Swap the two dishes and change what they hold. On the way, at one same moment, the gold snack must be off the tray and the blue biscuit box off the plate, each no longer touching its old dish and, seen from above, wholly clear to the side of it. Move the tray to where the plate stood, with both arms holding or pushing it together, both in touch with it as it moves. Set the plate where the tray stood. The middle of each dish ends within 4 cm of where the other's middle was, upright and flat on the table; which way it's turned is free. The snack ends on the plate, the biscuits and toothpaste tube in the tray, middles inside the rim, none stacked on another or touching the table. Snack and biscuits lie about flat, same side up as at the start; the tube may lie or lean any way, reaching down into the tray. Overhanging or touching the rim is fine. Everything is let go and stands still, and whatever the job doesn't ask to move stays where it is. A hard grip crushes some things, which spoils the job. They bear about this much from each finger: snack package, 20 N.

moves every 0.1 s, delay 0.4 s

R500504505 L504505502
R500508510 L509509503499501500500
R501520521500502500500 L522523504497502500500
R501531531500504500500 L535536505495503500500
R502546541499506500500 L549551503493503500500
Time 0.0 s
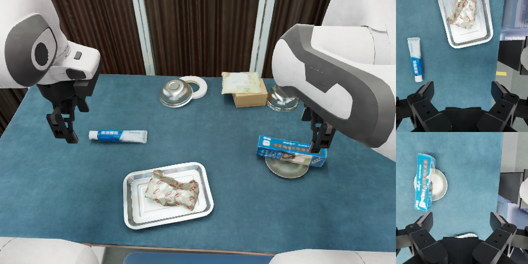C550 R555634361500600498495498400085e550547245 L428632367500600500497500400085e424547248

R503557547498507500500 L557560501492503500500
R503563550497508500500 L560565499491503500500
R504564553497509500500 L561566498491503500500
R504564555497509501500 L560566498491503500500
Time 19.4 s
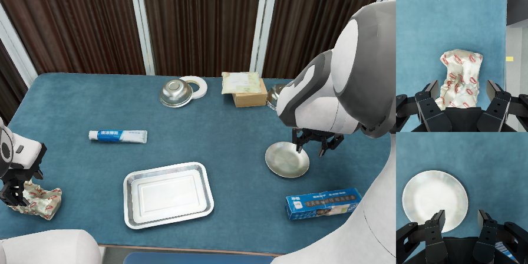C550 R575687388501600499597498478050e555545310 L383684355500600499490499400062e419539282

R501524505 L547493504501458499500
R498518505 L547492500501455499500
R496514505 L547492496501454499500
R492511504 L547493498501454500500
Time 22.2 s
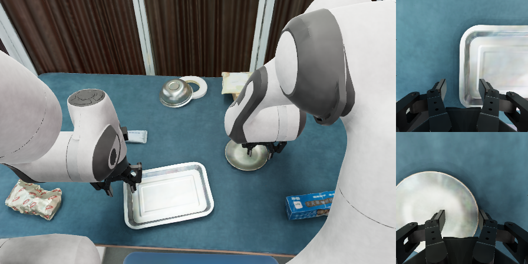C550 R542702396500600501598500480050e545552323 L442687356500600495598501520050e434539281

R502500498
R502500498 L500499501
R502500498 L501499501501500500500
R498502499 L501499501
R494505500 L501499501
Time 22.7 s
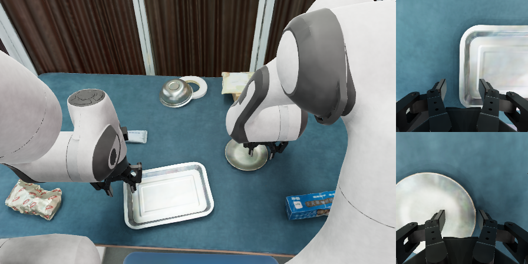C550 R543702396500600501598500480050e545552323 L442687356500600495598501520050e434539281

R485505501 L501499501
R476506502 L501499501
R469505504
R464504506
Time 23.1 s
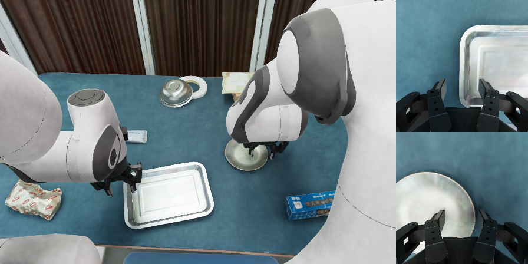C550 R543702396500600501598500480050e545552323 L442687356500600495598501520050e434539281

R462503508
R463503510
R464503511
R465503511500503499500
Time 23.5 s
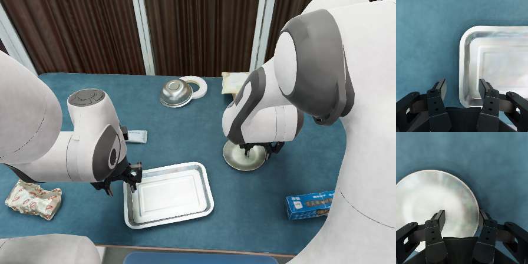C550 R537702396500600501598500482050e544552323 L442687356500600496598500520050e434539281

R465503511500503499500
R464503510500503499500
R469503509
R474504509
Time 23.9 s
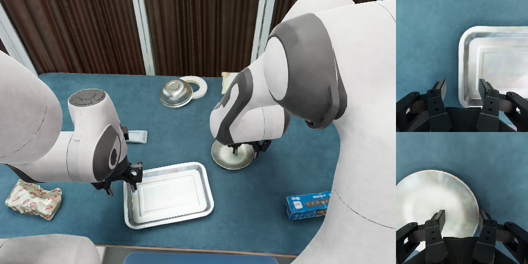C550 R528701398500600501598500483050e541552324 L442687356500600496598500519050e434539281

R483498507
R489492506
R490478499500501500500
R489465491500499500500
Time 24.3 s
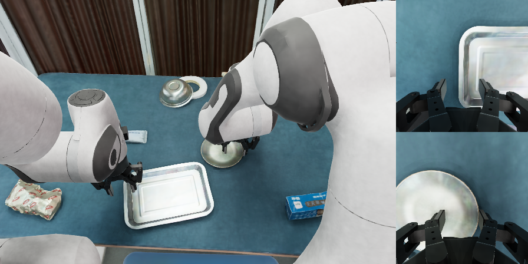C550 R520701399500600501598500483050e538553324 L442687356500600496598500520050e434539281

R479463470500492500500
R470467449500485500500
R463475431500480500500
R462480421500478500500
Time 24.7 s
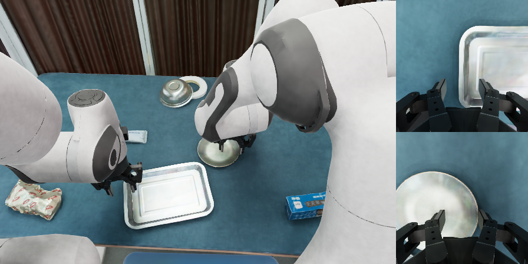C550 R519698400500600500599500483050e538552322 L442687356500600496598500520050e434539280

R466483424500479500500
R471484431501480501500
R479486449502485501500
R486488463502489501500 Le505501499
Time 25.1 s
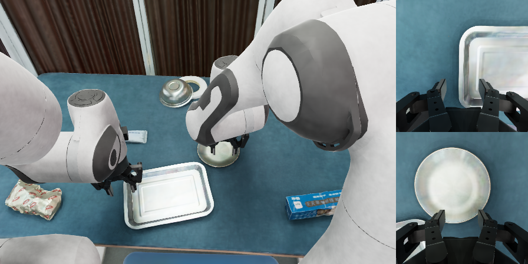C550 R509691386501600499600499500050e539547312 L442687356500600496598500520050e434539280

R492491480502494502500 Le505501499
R496494490502497502500
R498496495 L497499501
R497497497 L496499501
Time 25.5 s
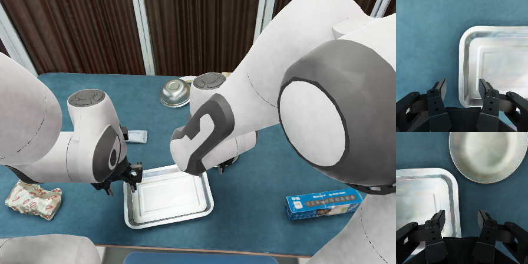C550 R501688369501600498598499518050e539543302 L442687356501600496598500520050e434539280

R497498498 L497500501
R496498498
R496498498
R497498498
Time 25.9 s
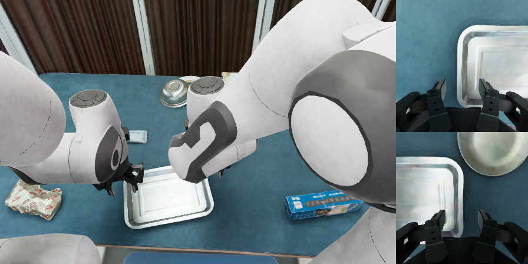C550 R500687367502600499598499521050e540542298 L442687356500600496598500520050e435540280

R497499498
R499499499
hold
hold
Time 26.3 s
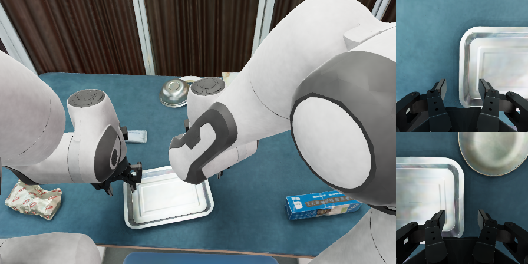C550 R500687367500600500598500520050e540542298 L442687356500600496598500520050e436540280

hold
hold
hold
hold
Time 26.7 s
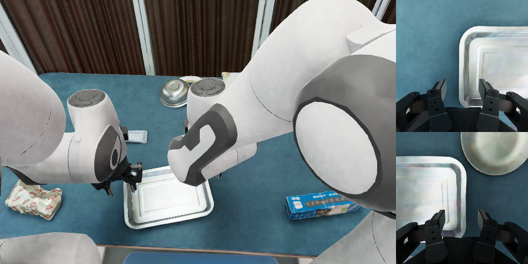C550 R499686367500600500598500520050e540541297 L442687356500600496598500520050e436540280

hold
R498506503 L501505502
R497512505 L501511504
R497524506500499500500 L501523505500501499500
R497536506 L501534506
R498540505 L501537504
R499540503 L501537502
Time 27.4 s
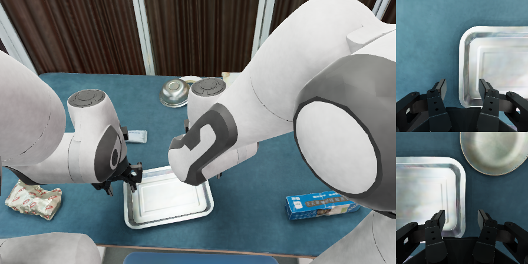C550 R499686367500600501598500520050e540542298 L442687356500600496598500520050e435540282

R499533503 L502530501
R499525504 L503524502
R498517504 L504515503
R497511505 L504509504
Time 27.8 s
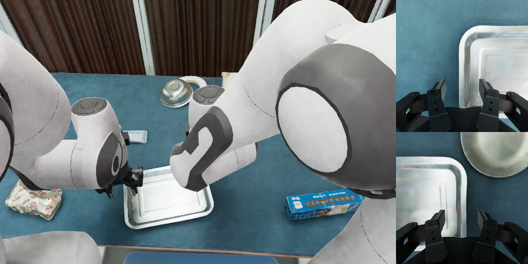C550 R499694367499600501598501521050e538544304 L441695356501600496598500518050e434540292

R496507506500499499460 L503505504502500500460
R496506506500499499460 L503503504502500501460
R496505506500500499460 L502502504502500501460
R497506505500500499463 L502502503502499501464
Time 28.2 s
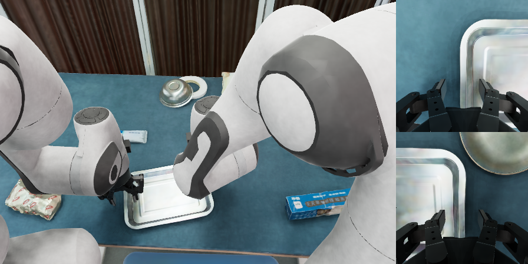C550 R500699366499600500598501521050e535546309 L441700355501600495598500518050e432541301

R498505504499501499473 L502502502501499500473
R499504502499501499482 L501503500500499500483
R500500500500500500484 L500500500500500500484
R500500500500500500484 L500500500500500500484
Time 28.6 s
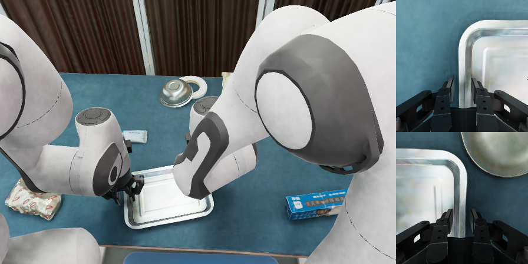C550 R499699367499600501597501523018e535546309 L442700356500600496598500518017e431541302

R500500500500500500484 L500500500500500500484
hold
R500495500 L500495500
R500491500 L500491500
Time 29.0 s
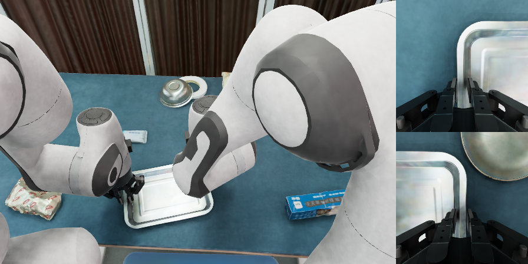C550 R499699368499600501598501522016e535546310 L442700357500600496598500519016e431541303

R500479500 L500479500
R500467499 L500467500
R501463498 L501463499
R502462497 L501463498
R502470495 L501471496
R502479493 L501480494
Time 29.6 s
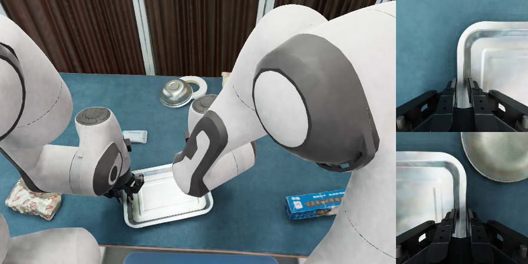C550 R499698369499600501598500522016e535546309 L441698357501600496598500521016e432541299

R502486491 L502487492
R502491490 L502492491
R502492490 L502494491
R502492492 L502494493
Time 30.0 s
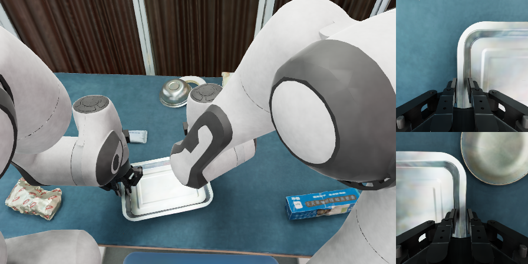C550 R499691371500600503598500521016e538544304 L441691359499600498598501520016e435540290

R502493495 L502495496
R502494498 L501496498
R501497500 L501498500
hold
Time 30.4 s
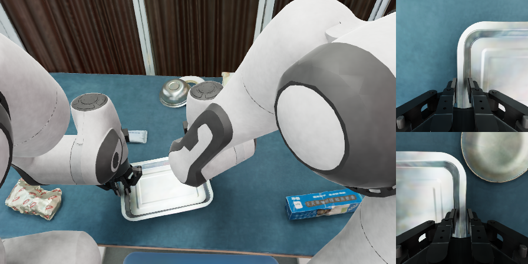C550 R499690369500600501598500521016e538543302 L441690357500600496598501520016e435539286

hold
L500503500
L500503500
L500503500
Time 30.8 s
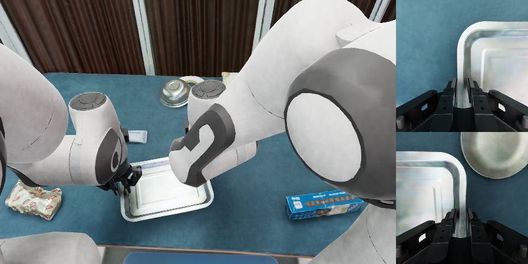C550 R499688368499600501598501521016e539542300 L442688357500600497598501519016e435539283

L500502500
L500502500
L500502501
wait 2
L500501502
L500500502
L499500502
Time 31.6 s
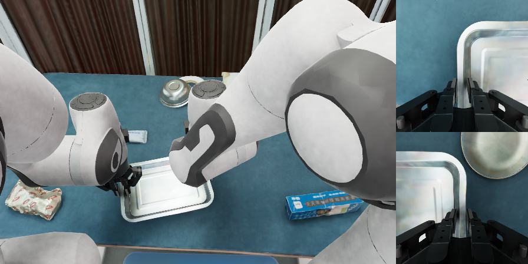C550 R499688368499600501598501522016e539542299 L442689356500600496598501519016e435539283

R499500502 L499500503
R499500502 L499500503
R503500503 L503500504
R506500504 L506499505
R517500508 L517499509
R527500511 L527499512
R542500516 L542500517
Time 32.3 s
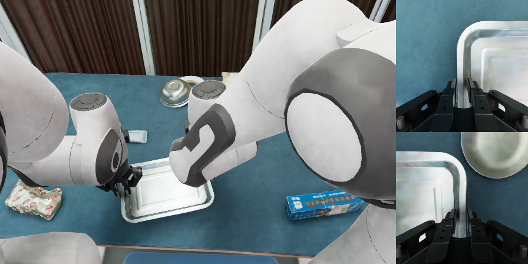C550 R500688368499600501598501522016e540542300 L442689356500600496598500519016e435539284

R554500518 L554500520500500501490
R564500520500501500490 L564500523
R570500520 L569501524500501501490
R572499520500502500490 L571502524
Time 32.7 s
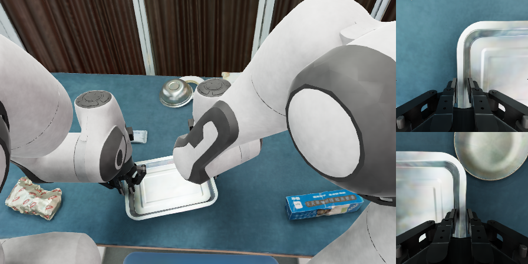C550 R505688371499600501598500522016e541542300 L447689359501600496598500519016e436540287

R571499519 L571503524
R570499519 L570503524498500500490
R569499520500501501490 L569503524
R569499522500501500490 L569503524497499501490
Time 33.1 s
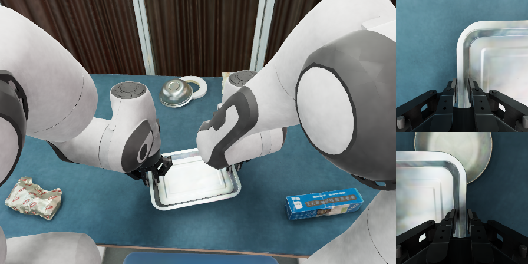C550 R524689377500600501598500521016e545542302 L466688366501600498599500517016e436541296

R568501523 L569502524497499502490
R568502524 L569503524498499502490
R567502525499500500490 L568503525498499503490
R567503525 L568503526498499503490
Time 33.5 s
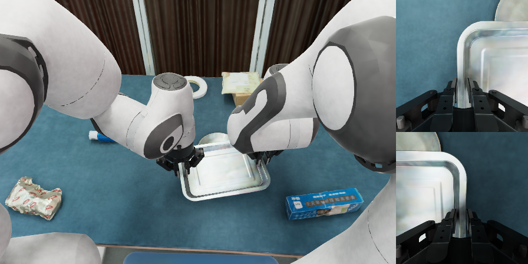C550 R545688383499600502598500519016e549542303 L487688373502600498599498515015e436544310

R567503526499501500490 L568503526498499503490
R565503526 L566503527498499503490
R564503526 L565503527499499504490
R554507524 L556507525499499504490
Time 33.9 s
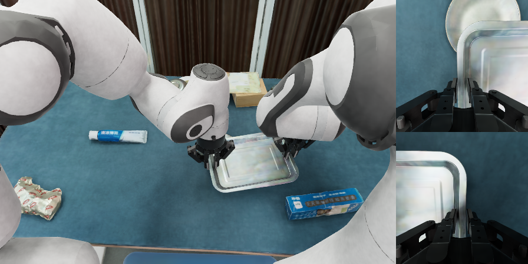C550 R566688389500600502598500518016e553544307 L508688379503600498599497514015e439550323

R546511522 L548511522500498504490
R529520517 L531519516500498504490
R516527512 L518526510500498504490
R506528507 L507526505500498504490
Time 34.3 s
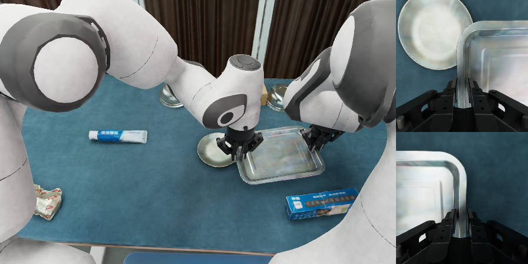C550 R585688394500600503599500517016e557547313 L527689386504600496599497512015e446558333

R501525504 L502523503500497504490
R499519504 L501517502501497504490
R500514503 L501511502502497503490
R501507503 L502505502503498503490
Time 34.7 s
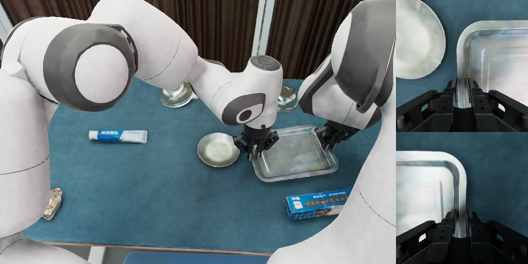C550 R593694397499600501599500516016e560550320 L535695388503600495599497512015e451565339

R501503503 L502501502503498502490
R501501503501500500534 L502501502503498502535
R501501503501500500534 L502501502503498502535e508499495
R501501503501500500534 L502501502503498502534
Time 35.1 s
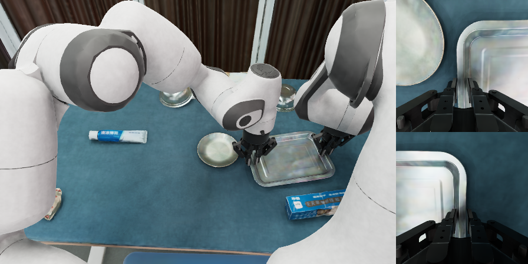C550 R592699397499600500599501516016e560553324 L534700388502600493599499512015e453568341

R500502502501500500525 L503500501503497502525
R499502500500501500516 L505497500502497501516
R499502500500501501507 L505496501502498500507
L502496501
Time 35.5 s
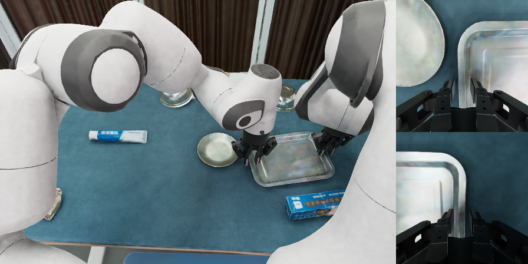C550 R593699398500600501599500517034e561553325 L534701389501600494599500512034e453569341

L499498502
L497498501
L497499500
L498498499
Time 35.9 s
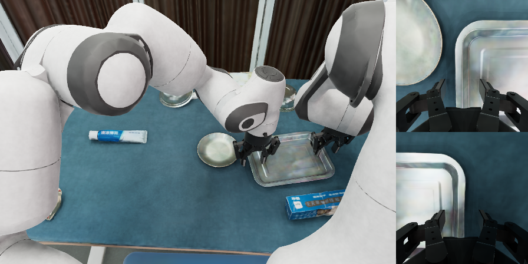C550 R593700398499600501599501517050e561553325 L536700388500600496599500514050e455569340

L499498498
L499499498
L499499497
L499500497
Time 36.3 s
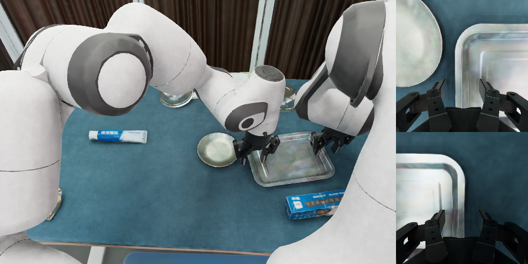C550 R593699398499600501599501516050e561554325 L535700389500600496599500514050e455569340

R500493499 L499494497
R500487499 L499487497
R499468498 L494472504500495500500
R498450496 L490459510500489500500
R495440483499511500535 L476463525500475500500
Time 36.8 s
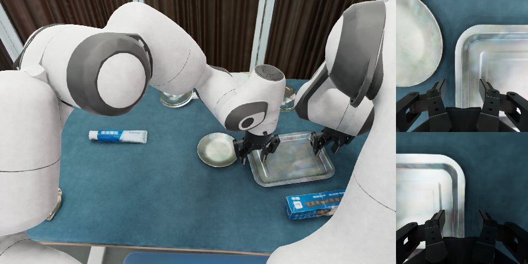C550 R593699398499600501599501516050e561553325 L535700389500600496599500514050e455568340

R492437470499522499535 L462472537499463500500
R485451453498536499532 L454484544499456500500
R478466439498544499523 L452493545498454500500
R473479431498549500513 L464497534498463500500
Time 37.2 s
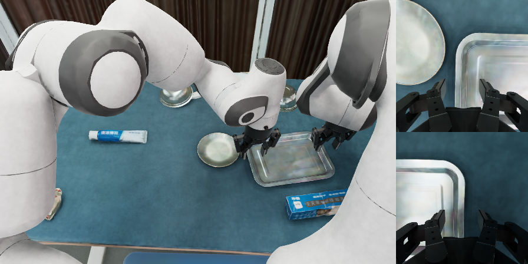C550 R593692400498600502599502516053e560550320 L534692394501600500597499523050e453565338

R472486429498551500500 L478498525498472499500
R472488429499552500500 L493498512497483499500
R473487431500552500500 L502499505497490498500
R474487432500552499500 L505500501497495498500
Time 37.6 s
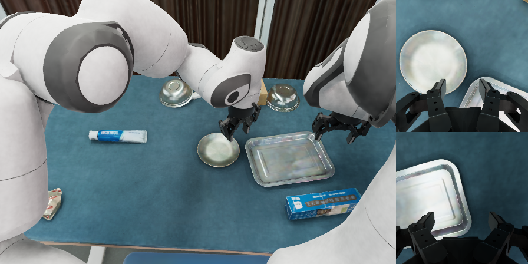C550 R590680390499600502597501478085e558544305 L520687408500600503579498561050e449562336

R475487433501553499500 L505500499497497499500
R476487433501552499500 L505501499497498499500
R476487433500552499500 L505501499497498499500
R480489442500542499500 L504501500497499499500
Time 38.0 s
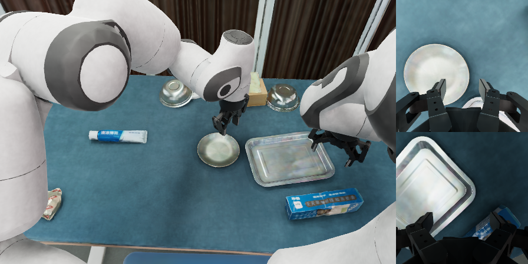C550 R583679374499600500574500432085e556540290 L517687412500600504571497570050e449562337

R484490452501533498500 L503501500
R490493466501521498500 L502502500
R493496476501513499500 L502503500
R496498483500507499500 L501503500
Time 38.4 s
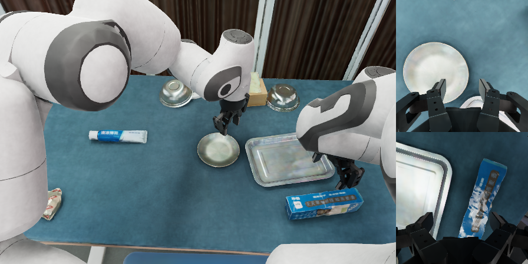C550 R577676359499600499533500405085e553539274 L518687411501600503569497572050e449562337

R496499487499505499500 L501502500
R497500488499504499500
R497501489499503499500
R497500490
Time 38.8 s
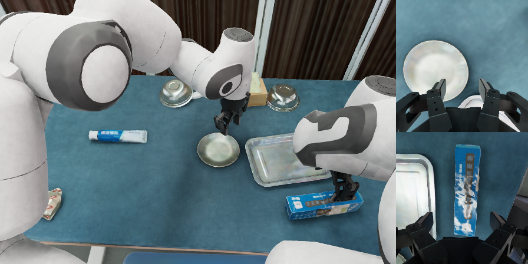C550 R575674353499600501518501402085e549540264 L519687411501600501569498572050e449562337

R498500493
R499499496
hold
hold
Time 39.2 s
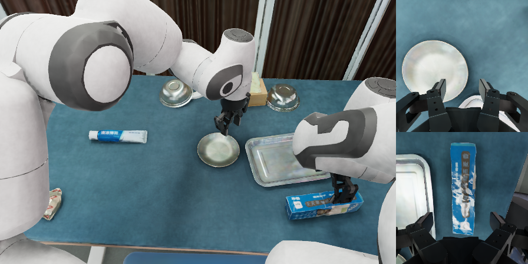C550 R574675352499600500515500401085e549541262 L519687412501600501570498572050e449563337

hold
hold
hold
hold
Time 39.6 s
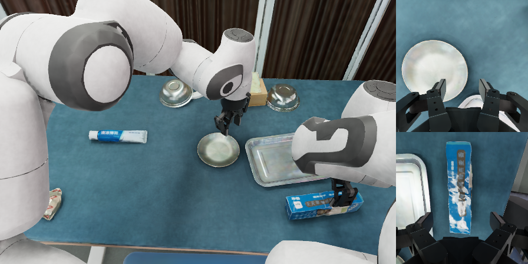C550 R574674350500600500514500401085e548541260 L519687412501600501570498572050e449563337

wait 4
R503506504 L500505501
R506511506 L500511502
R511522508 L500523503
R516531511 L501536503
R518537510 L501539505
R519540508 L502538507
R517538507 L502531509503500500500
